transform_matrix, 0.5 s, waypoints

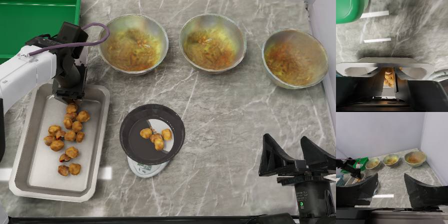R 175 -290 278, 100 2 4, 3 -97 -26, 82. L 365 176 18, 14 -2 -99, -10 -99 1, 20. Camera 3 -10 848, 37 -8 -93, -2 -100 8
right matrix: -0.033 0.030 0.999 0.175 -0.256 -0.966 0.021 -0.290 0.966 -0.255 0.039 0.278; gripper: 0.082
left matrix: 0.984 -0.102 0.145 0.365 -0.100 -0.995 -0.020 0.176 0.146 0.006 -0.989 0.018; gripper: 0.020

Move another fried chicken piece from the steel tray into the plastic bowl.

right matrix: -0.033 0.030 0.999 0.174 -0.256 -0.966 0.021 -0.291 0.966 -0.255 0.040 0.278
left matrix: 0.981 -0.107 0.163 0.367 -0.106 -0.994 -0.018 0.176 0.164 0.001 -0.987 0.067; gripper: 0.018
